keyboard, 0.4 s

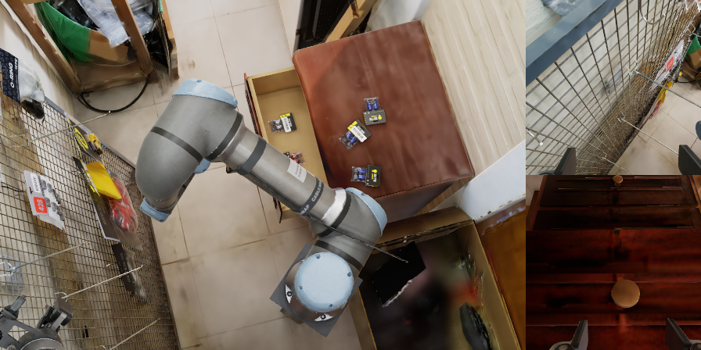R -34 1837 539, 80 57 19, -24 0 97, 69. L -392 1152 12, -39 88 29, 58 -1 82, 87. Camera 1764, 0 97 24, 100 0 0

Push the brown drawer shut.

R> d21 w6
